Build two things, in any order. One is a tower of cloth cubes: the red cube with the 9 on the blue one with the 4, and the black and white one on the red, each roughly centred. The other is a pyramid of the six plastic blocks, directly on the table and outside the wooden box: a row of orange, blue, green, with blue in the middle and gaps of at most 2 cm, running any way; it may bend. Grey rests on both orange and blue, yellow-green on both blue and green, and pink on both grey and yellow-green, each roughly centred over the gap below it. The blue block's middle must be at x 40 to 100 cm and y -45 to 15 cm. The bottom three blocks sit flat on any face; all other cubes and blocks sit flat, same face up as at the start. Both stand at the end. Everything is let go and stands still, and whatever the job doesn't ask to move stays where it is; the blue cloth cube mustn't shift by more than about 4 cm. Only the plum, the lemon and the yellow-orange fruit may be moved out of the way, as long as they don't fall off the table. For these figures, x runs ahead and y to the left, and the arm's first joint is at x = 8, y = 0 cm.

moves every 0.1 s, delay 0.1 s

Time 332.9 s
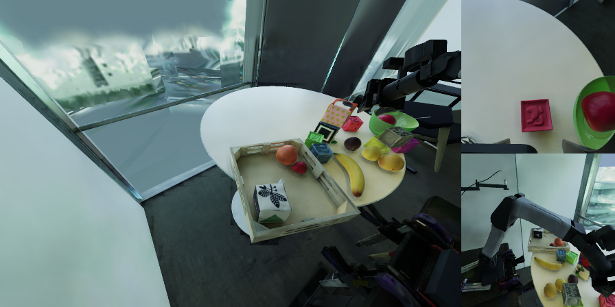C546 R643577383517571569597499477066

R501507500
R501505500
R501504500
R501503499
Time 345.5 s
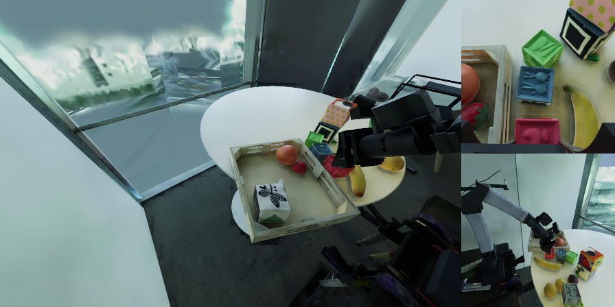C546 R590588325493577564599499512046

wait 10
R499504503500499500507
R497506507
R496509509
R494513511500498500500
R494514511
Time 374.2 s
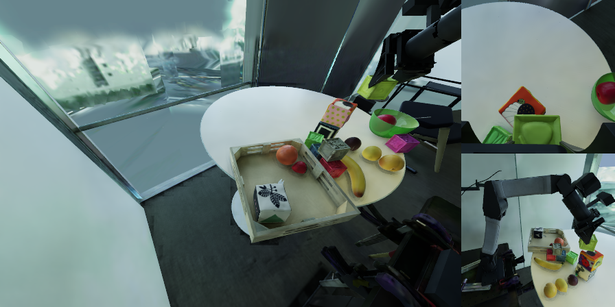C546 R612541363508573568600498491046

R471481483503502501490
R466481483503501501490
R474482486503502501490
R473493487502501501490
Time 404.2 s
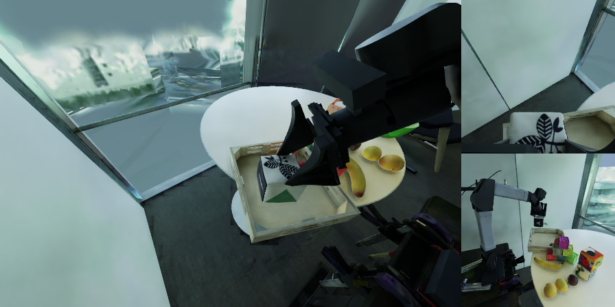C546 R528550296418557502502499600065

R532439520499506500490
R539462523497507498490
R542481523496508496490
R532487513497505497490
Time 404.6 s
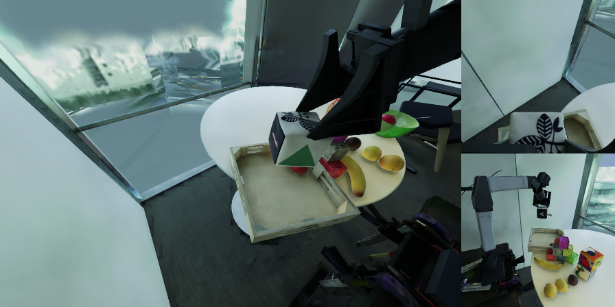C546 R536535305418557509510499599065

R529485515499505500490
R529484519501506502490
R534483526501508503490
R529482523502507503490
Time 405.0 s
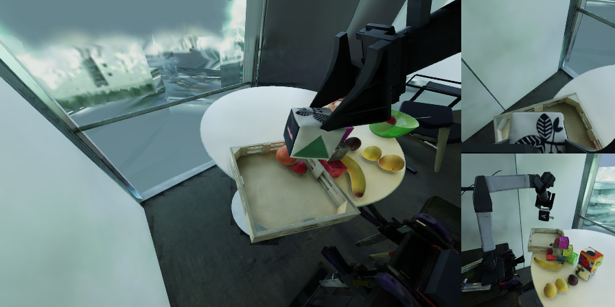C546 R544535312420559513518502598065

R529482521503506504490
R529482520503506504490
R533481524503507504490
R528482519503506504490
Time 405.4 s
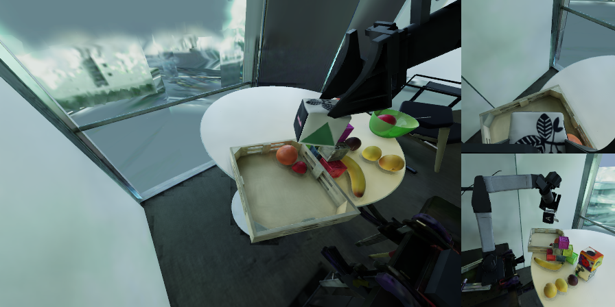C546 R552535321421558520526502597065

R529482519504506503490
R528482520504506503490
R532482525504507504490
R527483521503507503490
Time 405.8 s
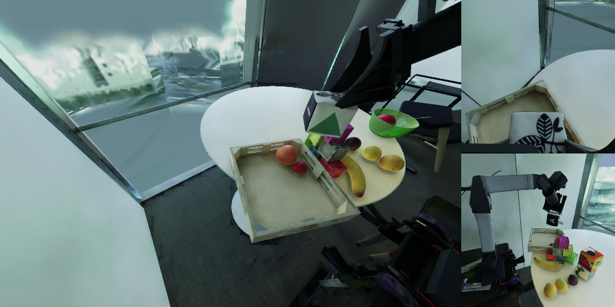C546 R561535329422557527534502594065

R527483522504507503490
R525483524504506503490
R529484529504507503490
R524485526503506503490
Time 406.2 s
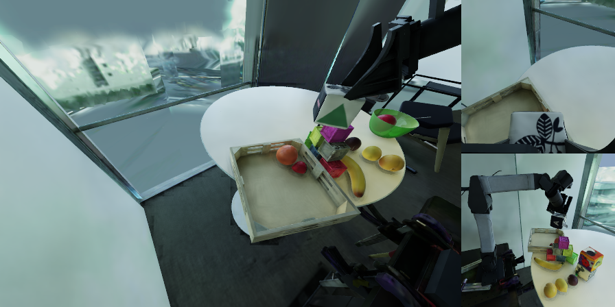C546 R570533337424555534542501591065

R525488526503507502490
R525488526503507502490
R529486530503508503490
R525486525503507502490
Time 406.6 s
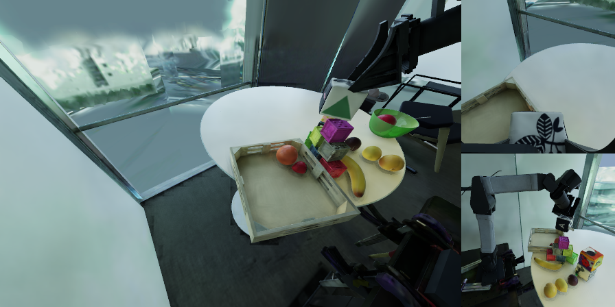C546 R578533345427555541549502587065

R526486526503507502490
R525486526503507502490
R529486531504508502490
R526488524503507502490
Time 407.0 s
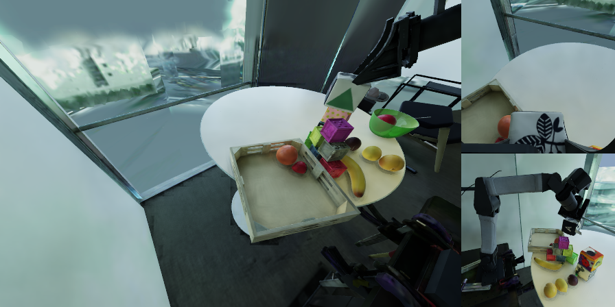C546 R586533354430553547556501583065

R527489525503507502490
R526487526503507502490
R530485532504508502490
R526486525503507502490
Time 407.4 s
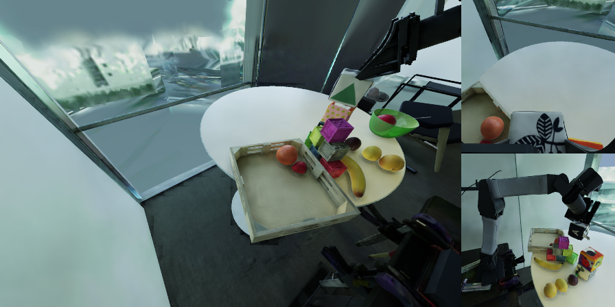C546 R594533363433552553563500578065

R527491523502508501490
R526495524501508501490
R528496527500509501490
R526496522500508501490
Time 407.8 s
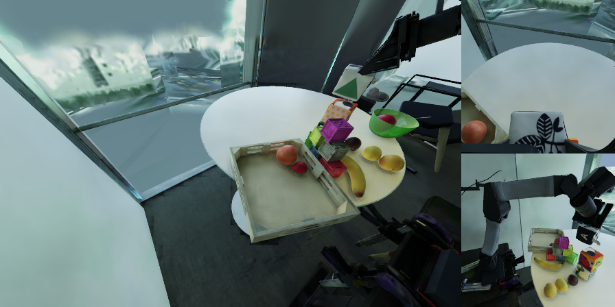C546 R601533372437551559568499573065

R521503515499507499490
R515506508498506498490
R512507507498505497490
R511508507498505497490
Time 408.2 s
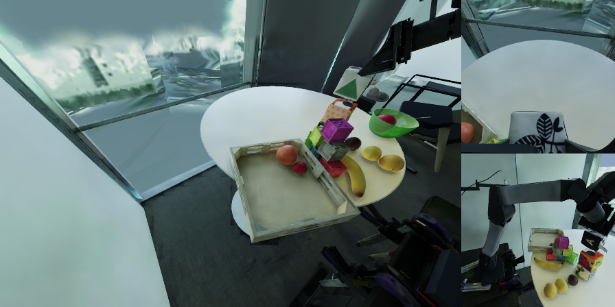C546 R606537376440553560571501571065

R512507507498504497490
R511502505500504497490
R510499504500504497490
R510498503501503497490
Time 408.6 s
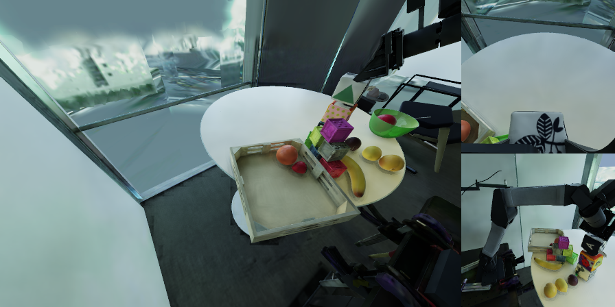C546 R606541377442556559572502569065

R509501502500503497490
R509503502500503497490
R509504502500503497490
R508503502499502498490
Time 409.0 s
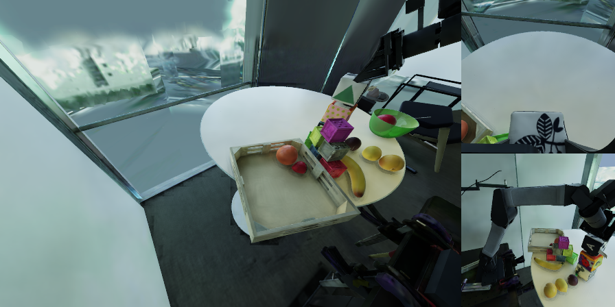C546 R607542377443557559573501569065

R507501502
R507498502
R507496501
R507494501502502498490
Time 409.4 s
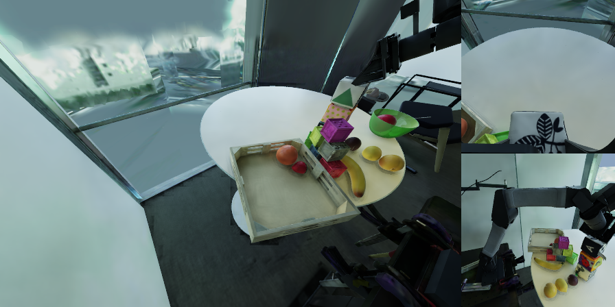C546 R607544377443558558573502569065

R506493501502502498490
R506493501
R504493501
R502494500
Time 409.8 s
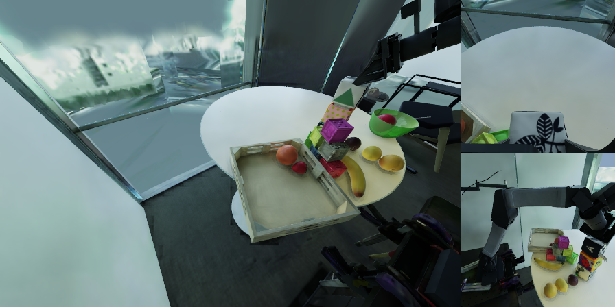C546 R609543378445558560574500568065

R500497499
R499497499
R499498499
R499498499
R499497499
R499497499
R499498499
R499498499
R499498499
R499498499
R499498499
R499498499
R499498499
R499498499
R499498499
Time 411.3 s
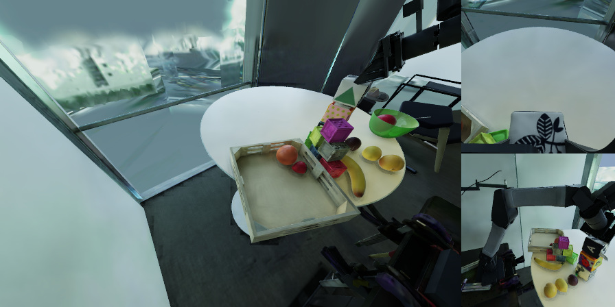C546 R609543378445558560574500567065

hold
hold
hold
hold
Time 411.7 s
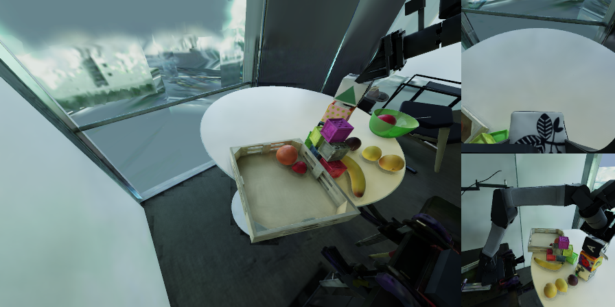C546 R609542378445558561574499567065

hold
R500502500499500501514
R500502500499500501510
R500502500500500501508
hold
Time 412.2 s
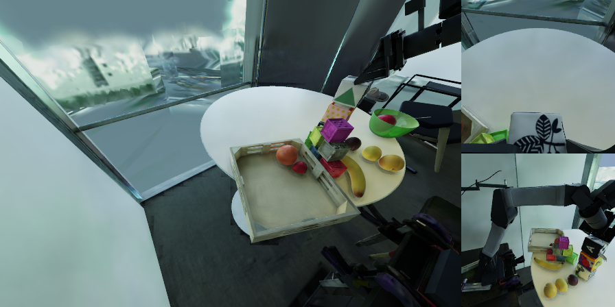C546 R609542377445558561574499567074

hold
R499498501
R499497501
R499498501
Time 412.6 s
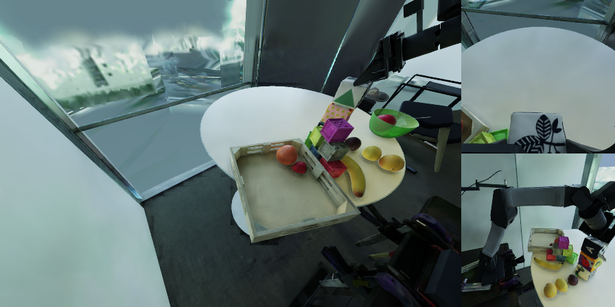C546 R609543377445558560574500567074

R500498501
hold
hold
hold
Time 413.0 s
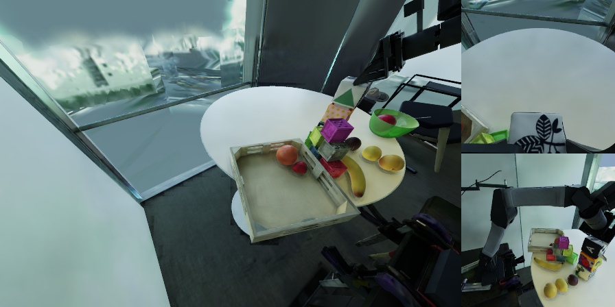C546 R609543378445557560574500568074

R500499500500500500482
R500499500500500500482
R500499500500500500491
R501499500500500500492
R501499500500500500492
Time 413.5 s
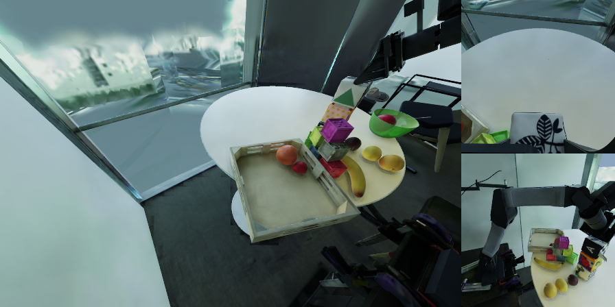C546 R609542377445557560574500568065

R500499500500500500492
R501499500500500500514
R501499500500500500510
R500499500500500500508
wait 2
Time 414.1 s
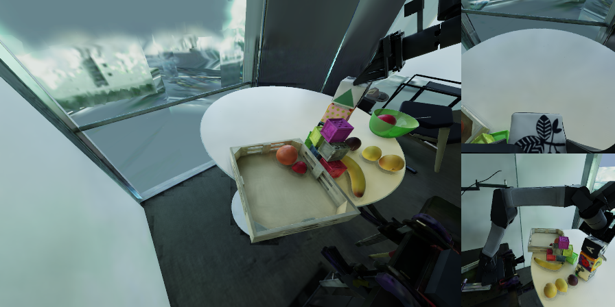C546 R609542377444557560573500568074

hold
hold
R501498500
R501495499
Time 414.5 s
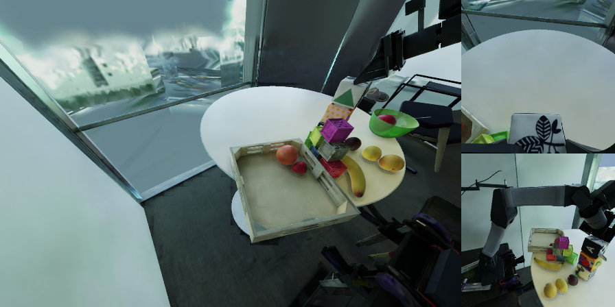C546 R609542377444557561573499568074

R501492500
R500495500
R500503500496500499500
R500513500495500499500
